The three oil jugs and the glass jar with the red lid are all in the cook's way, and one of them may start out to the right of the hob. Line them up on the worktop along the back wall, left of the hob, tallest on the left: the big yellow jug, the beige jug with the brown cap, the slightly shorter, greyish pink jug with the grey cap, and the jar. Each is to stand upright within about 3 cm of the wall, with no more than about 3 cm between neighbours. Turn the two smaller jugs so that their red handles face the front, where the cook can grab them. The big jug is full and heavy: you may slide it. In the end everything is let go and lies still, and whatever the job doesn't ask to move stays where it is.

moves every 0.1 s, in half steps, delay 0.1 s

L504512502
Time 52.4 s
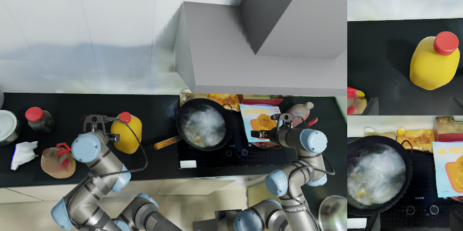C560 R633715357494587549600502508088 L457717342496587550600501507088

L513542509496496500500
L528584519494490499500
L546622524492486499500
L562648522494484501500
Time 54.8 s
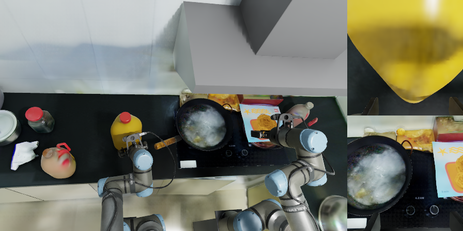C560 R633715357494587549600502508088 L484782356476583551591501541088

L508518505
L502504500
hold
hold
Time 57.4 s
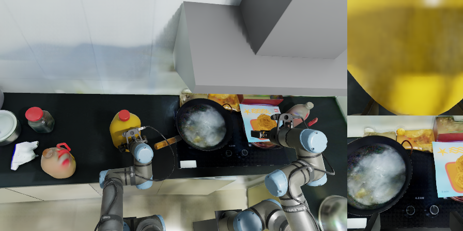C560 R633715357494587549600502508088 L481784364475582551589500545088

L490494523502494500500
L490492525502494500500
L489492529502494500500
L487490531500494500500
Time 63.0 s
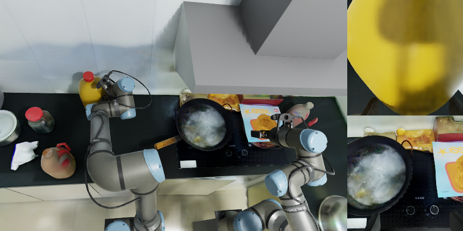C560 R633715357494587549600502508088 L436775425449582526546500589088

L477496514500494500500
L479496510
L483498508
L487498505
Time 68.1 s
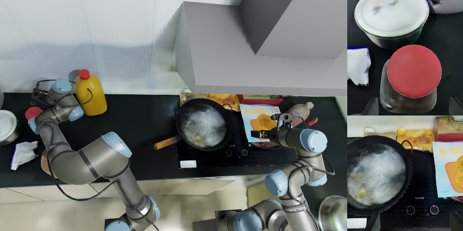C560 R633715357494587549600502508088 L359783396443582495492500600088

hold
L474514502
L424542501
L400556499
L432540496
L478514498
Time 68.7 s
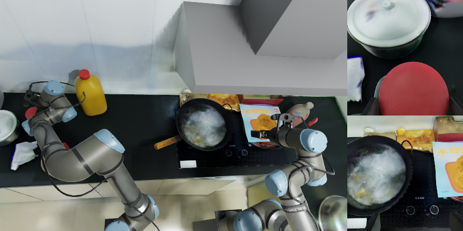C560 R633715357494587549600502508088 L347789396443582495492500600088

hold
hold
hold
L500502500500500500460
L500502500500500500460
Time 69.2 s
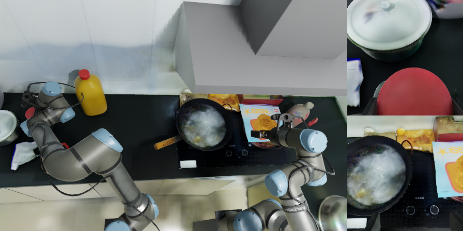C560 R633715357494587549600502508088 L346790396443582495492500600087

L500502500500500500460
L502502500500500500460
L502502500500500500460
L502502500500500500460
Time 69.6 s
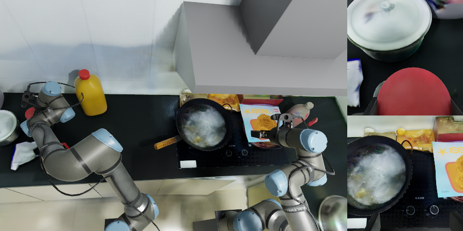C560 R633715357494587549600502508088 L345790396443582495492500600085

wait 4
L502490500
L502478500
L502466500
L498456502
L498454502
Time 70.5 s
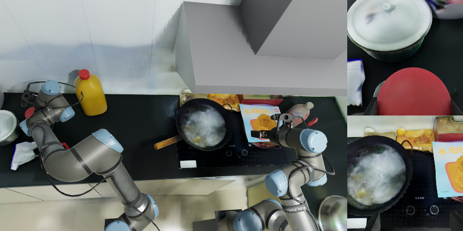C560 R633715357494587549600502508088 L346787396443582495492501600085

L498464502
L498474502
L498484502
L498488502
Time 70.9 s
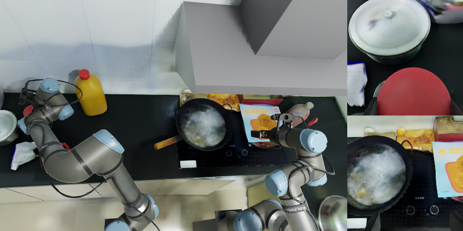C560 R633715357494587549600502508088 L346784396443582495492501600085

L498488502
L498488502
L498490500
L500496500
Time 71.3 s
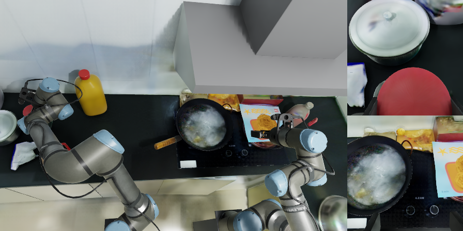C560 R633715357494587549600502508088 L346783396443582495492500600085

hold
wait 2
L508498499500502500490
L533494493500508498490
L570488486500514498490
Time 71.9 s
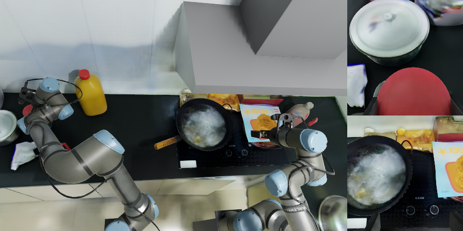C560 R633715357494587549600502508088 L346782396443582496493500600085

L607484476500522498490
L636482464500528500490
L655484450500534500490
L668490439500534500490
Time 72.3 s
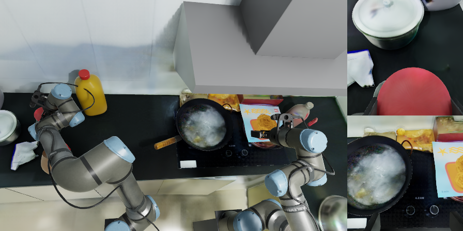C560 R633715357494587549600502508088 L366780391443582503507500600085

L669498429500536500490
L666504423500534500490
L652510422502532500490
L631514428502528500490
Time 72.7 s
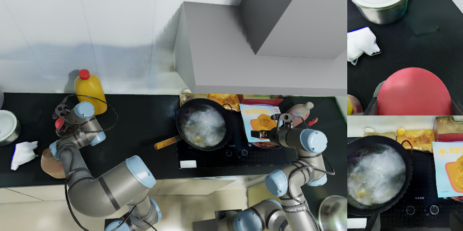C560 R633715357494587549600502508088 L396779378445582516528500596085

L600514441500522500490
L562510464500514500490
L528504484
L506502497
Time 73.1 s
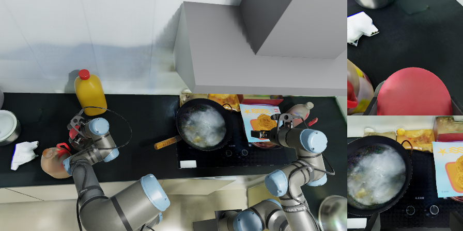C560 R633715357494587549600502508088 L412781368447582523539500592085

hold
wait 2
L510500519500504500490
L534498567498518500490
L575492640498538500490
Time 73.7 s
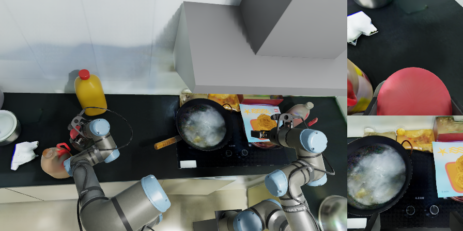C560 R633715357494587549600502508088 L413781370448582524541500591085

L626492702498556498490
L684494742500568498490
L636500663500548498490
L673506667500552500490
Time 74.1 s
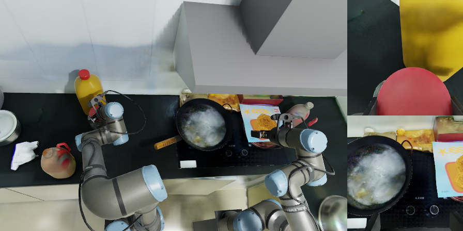C560 R633715357494587549600502508088 L437779404459582539569500573085

L721512671498560500490
L706508658500554500490
L717518627498552500490
L737522610500552502490
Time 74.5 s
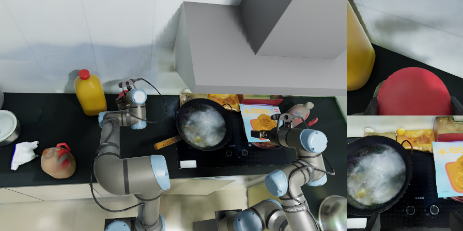C560 R633715357494587549600502508088 L470780432474582550588500547085

L718518598500548500490
L689522562500540500490
L663518545500534500490
L673518544502534500490
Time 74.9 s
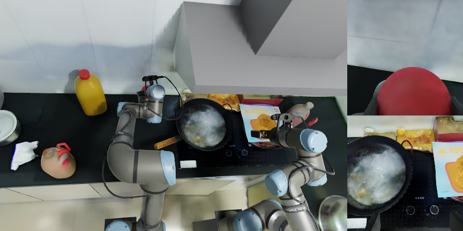C560 R633715357494587549600502508088 L513783449491582557599500516084

L577512517500514500490
L518506504
hold
L500506500
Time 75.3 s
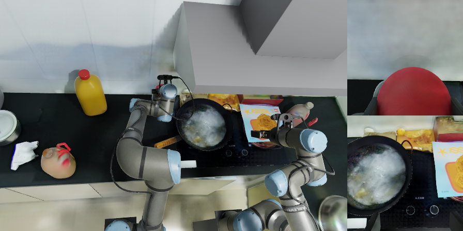C560 R633715357494587549600502508088 L522784451494582557599500510084

L500504500
hold
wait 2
L505512509
L518530526
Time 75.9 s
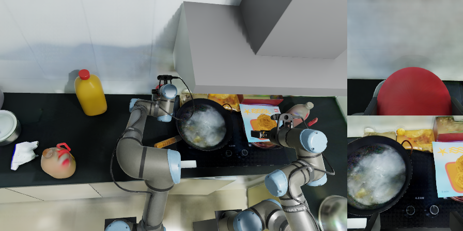C560 R633715357494587549600502508088 L523785451494582557599500510084

L523536532
L518522522
L505506507
hold
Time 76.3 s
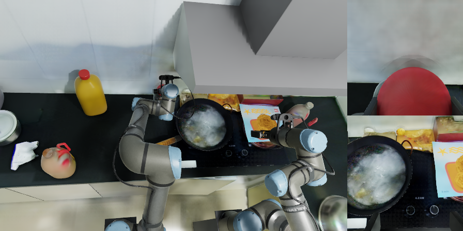C560 R633715357494587549600502508088 L525790455494582557599500510084

hold
hold
L502500500498500500514
hold
hold
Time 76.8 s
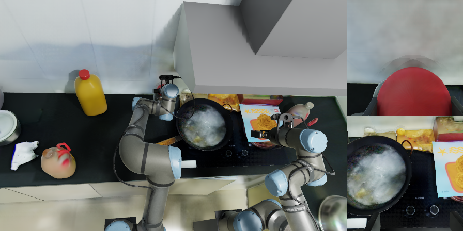C560 R633715357494587549600502508088 L525790455494582557599500510085

L500500500
L500488498
L500478498
L500466500
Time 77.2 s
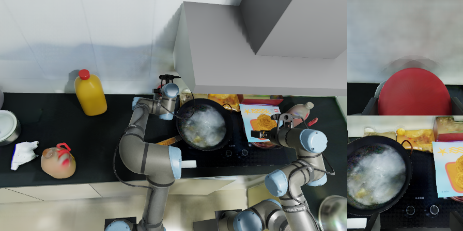C560 R633715357494587549600502508088 L525789455494583556599500510088

L500460502
L500460500
L500468500
L500482500
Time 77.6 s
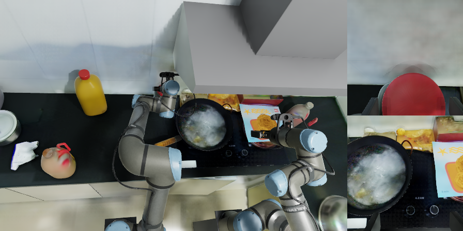C560 R633715357494587549600502508088 L525783455494583556599500510088

L500492500
L500494500
L500494500
L500496500
hold
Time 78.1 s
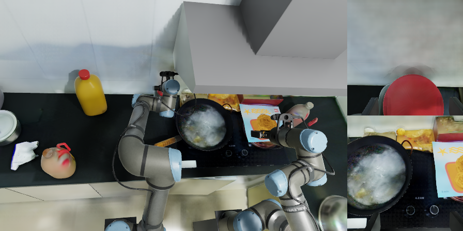C560 R633715357494587549600502508088 L525782455494583556599500510088

L480492498500496500500
L423476489498486498500
L338454473494468495500
L254436443491452493500
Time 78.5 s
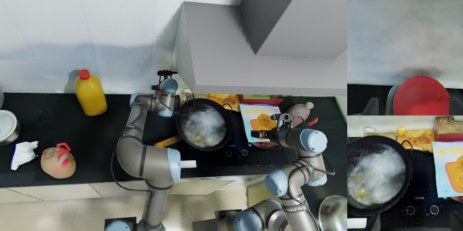C560 R633715357494587549600502508088 L518779454492583555599499515088

L199420408489438493500
L292446427492456495500
L279442395492450495500
L253440349491438493500
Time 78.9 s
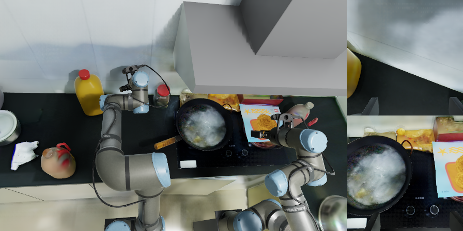C560 R633715357494587549600502508088 L475767441479586546589497545088

L276446361493444493500
L296448335495442493500
L298452291493434491500
L321456311493440493500
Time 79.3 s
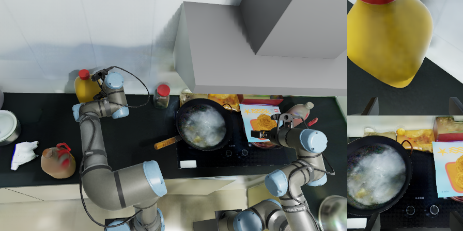C560 R633715357494587549600502508088 L429756407467590530562496579088

L357464304493442493500
L378474282493438491500
L392474301495446493500
L428482319497450494500
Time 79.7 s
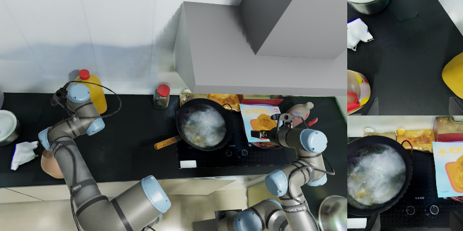C560 R633715357494587549600502508088 L407750375464592515532498595088

L448492322495452493500
L444490278495438491500
L473494335497454494500
L489500399498470496500
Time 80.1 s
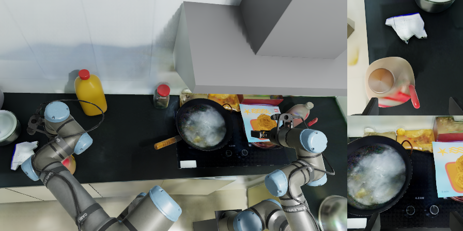C560 R633715357494587549600502508088 L397747338465594500498499600088

L496502455498486498500
L497504488
hold
hold
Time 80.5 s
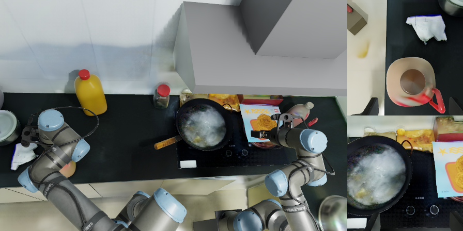C560 R633715357494587549600502508088 L396747333466594497492500600088

hold
L486534501
L462592500
L454618500
L470580497
